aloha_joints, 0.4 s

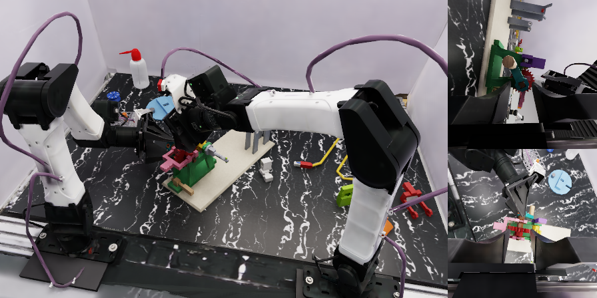R joints 60 96 72 -11 -3 -11, 240 110 171, 36 74 -57, 93 -35 13, 49. L joints 7 100 29 29 76 -57, 272 163 100, 29 -95 -15, 16 -11 98, 50. Camera -351 -97 716, 71 13 -69, 18 -98 0
[0.116, 1.741, 0.506, 0.500, 1.327, -0.989, 0.56, 1.048, 1.681, 1.252, -0.183, -0.059, -0.188, 0.54]

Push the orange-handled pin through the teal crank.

[0.121, 1.743, 0.512, 0.510, 1.326, -0.987, 0.57, 1.048, 1.681, 1.252, -0.183, -0.059, -0.188, 0.55]
